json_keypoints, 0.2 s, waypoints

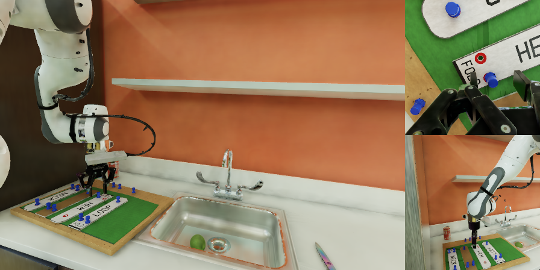R 519 234 160, -1 -1 -100, -89 45 0, 46. Camera -78 -368 532, 95 28 -16, 29 -96 5
{"arm": {"points": [519.5, 234.4, 280.3, 548.1, 218.9, 160.2, 489.4, 248.2, 160.3]}}

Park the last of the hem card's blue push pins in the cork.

{"arm": {"points": [522.5, 235.7, 273.9, 552.2, 221.4, 153.9, 493.6, 250.8, 153.8]}}
